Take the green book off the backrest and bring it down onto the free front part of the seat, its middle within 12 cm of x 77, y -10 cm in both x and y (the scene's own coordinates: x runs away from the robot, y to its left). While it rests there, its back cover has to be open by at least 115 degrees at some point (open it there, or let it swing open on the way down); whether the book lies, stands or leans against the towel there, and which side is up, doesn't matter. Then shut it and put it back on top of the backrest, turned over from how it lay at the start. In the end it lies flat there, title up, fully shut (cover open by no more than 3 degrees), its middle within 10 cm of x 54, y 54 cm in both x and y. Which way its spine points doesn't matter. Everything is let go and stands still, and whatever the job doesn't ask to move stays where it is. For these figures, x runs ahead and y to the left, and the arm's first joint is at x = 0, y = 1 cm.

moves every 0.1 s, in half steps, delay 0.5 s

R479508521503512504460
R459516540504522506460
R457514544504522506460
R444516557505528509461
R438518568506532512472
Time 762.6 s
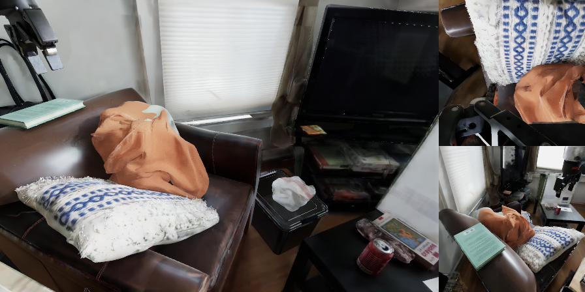C530 R410528370524597494418524552088e389439257

R437518572506536512482
R434520577506538512492
R430520580506540514500
R430520580506540514500
R430520582506540514500
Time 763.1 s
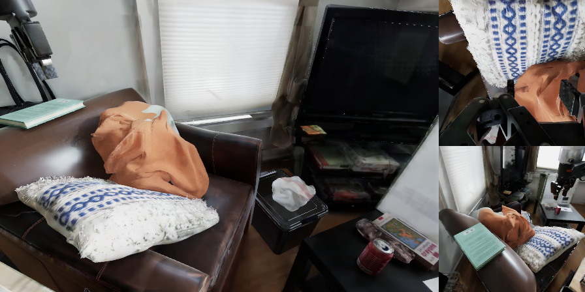C530 R404531375523597494424521561049e390438262

R429520583506540514500
R430520580506540514500
R428520581506540514500
R428520581506542514500
R430520580505540513500
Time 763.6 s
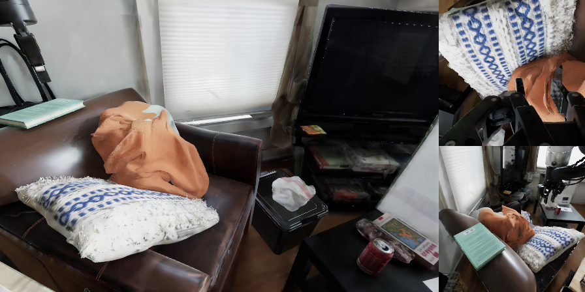C530 R392535386517598495438515577036e393436275

R434520581505540513500
R435520584506540512500
R439520584506538510500
R436522582506538510500
R431522582506538510500
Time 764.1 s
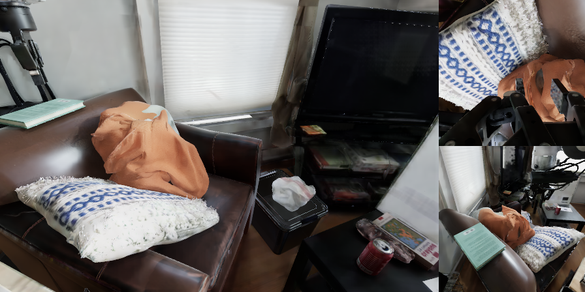C530 R379540398509600497456507590036e396436288

R432522581505538509500
R430522582505538509500
R429522583506538510500
R433522583506538510500
R433524583506538510500
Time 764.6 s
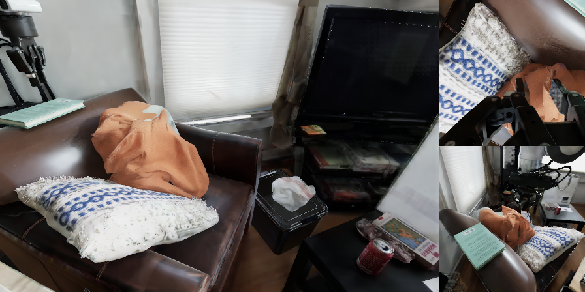C530 R368544410501600500478500598036e400439302

R434524586506540510500
R437524585507538508500
R438522583507538508500
R442522579505536507500
R448518571505532507500
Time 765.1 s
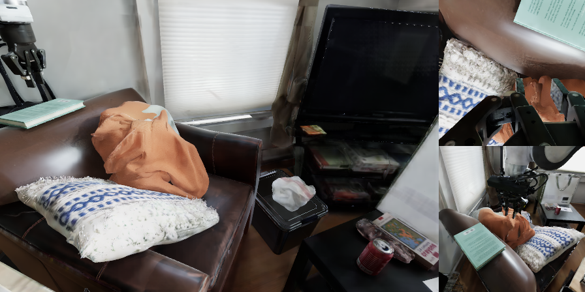C530 R355548422496600504501496600036e403444315

R456514563505528504500
R467512555505522504500
R472508549505520503500
R479506543504516502500
R483504536504514502500
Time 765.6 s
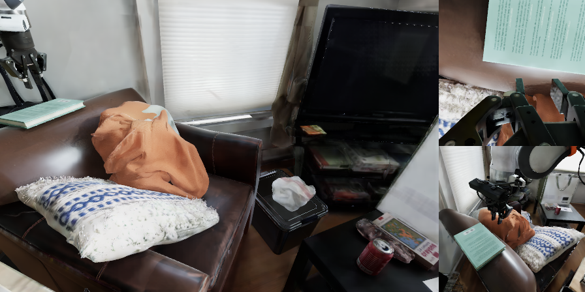C530 R343553434491599509523493597036e401451326

R486504533504512502500
R487504531504512502500
R487504531504512500500
R488502530504512500500
R491502524503508499500
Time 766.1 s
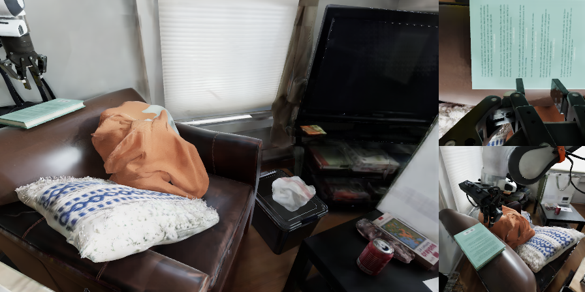C530 R337555440490599512534493594036e399456332

R494500522503506499500
R499498520
R503498517
R502498514
R502498514
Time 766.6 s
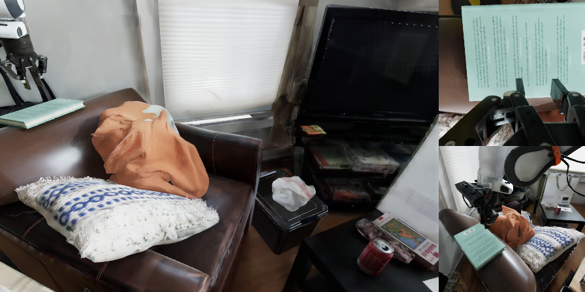C530 R335556443489599513539492592036e398458334

R501500512
R500500509
hold
hold
hold
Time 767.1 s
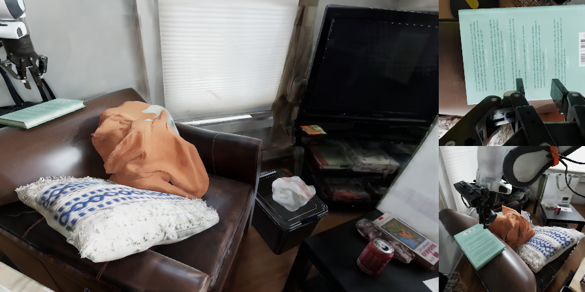C530 R334556444489598514540492591036e397459334

R502500496
R502500496
R502500496
R502500496
R502500496
